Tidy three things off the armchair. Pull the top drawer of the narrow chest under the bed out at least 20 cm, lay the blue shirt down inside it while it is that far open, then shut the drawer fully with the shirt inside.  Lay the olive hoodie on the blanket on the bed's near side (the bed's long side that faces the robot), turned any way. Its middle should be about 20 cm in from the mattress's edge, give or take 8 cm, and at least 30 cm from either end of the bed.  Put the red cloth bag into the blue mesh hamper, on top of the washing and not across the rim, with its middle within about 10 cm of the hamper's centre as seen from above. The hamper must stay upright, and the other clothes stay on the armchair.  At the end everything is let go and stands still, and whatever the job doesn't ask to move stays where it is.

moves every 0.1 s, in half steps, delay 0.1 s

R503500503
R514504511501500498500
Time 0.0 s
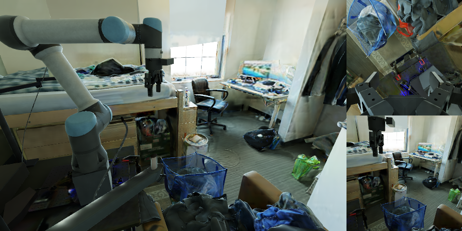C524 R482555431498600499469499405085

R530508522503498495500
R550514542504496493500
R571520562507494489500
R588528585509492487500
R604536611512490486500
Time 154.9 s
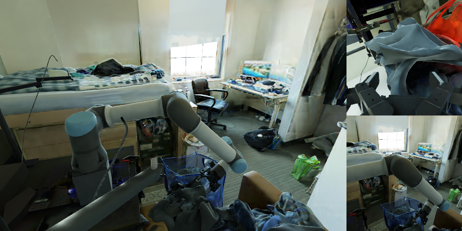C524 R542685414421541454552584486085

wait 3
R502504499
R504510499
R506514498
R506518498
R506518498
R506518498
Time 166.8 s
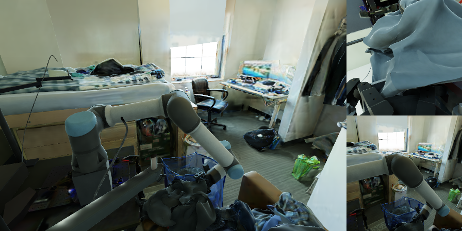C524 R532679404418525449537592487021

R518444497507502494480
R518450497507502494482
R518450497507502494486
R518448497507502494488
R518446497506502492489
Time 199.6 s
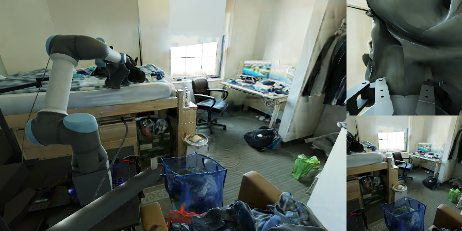C524 R356531628479549584523586455042

R501514502
R501512502
R500510500500500500460
R500508500500500500460
R500508500500500500460
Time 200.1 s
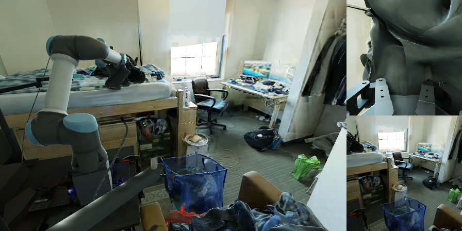C524 R356532629479550584523586455042

R498506501
R500508500498500501466
R504512501498500499472
R506516500496500499475
R506518500496502499476
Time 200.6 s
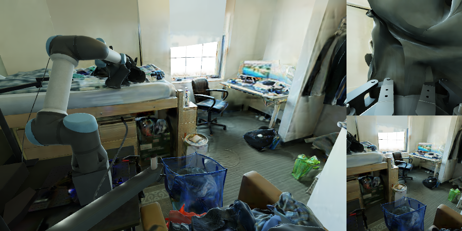C524 R355531629478548585523587457023

R508518500496502499477
R508518500496502499478
R508518500
R508518500
R508518500
R508518500
R508518500
R508518500
R508518500
R508518500
R508518500
R508518500
R508518500
R508518500
R508518500
R509518502
R508518500
R508518500
R508518500
R511508503
R512496505
R512484507
R515474508
R515468510
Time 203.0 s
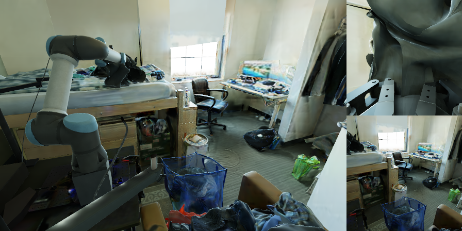C524 R355530629478548585524587457022

R515462510
R514464511
R516462512501500496490
R521464515502496491490
R524464518504494486490
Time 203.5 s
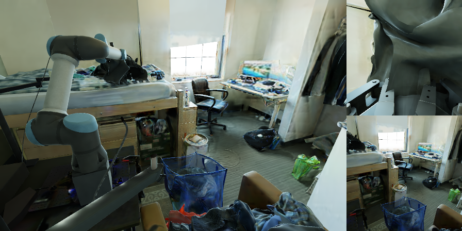C524 R356525630479549584524586455020

R527464519503494482490
R533470521505490475490
R536476523506488471490
R541482525509486466490
R535488521507488473490
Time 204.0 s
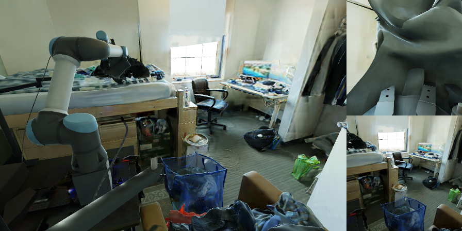C524 R360519633480549585535584459019

R538492522508488471490
R540494522508488471490
R543494525509488466490
R537494520506490471490
R540494522508488471490
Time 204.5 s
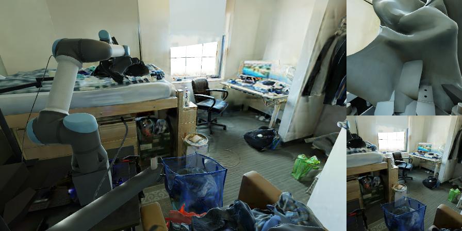C524 R365518636482548586550579466019

R540492523507488469490
R543492525509486466490
R537492520508488471490
R537490520508488471490
R537488520508488471490
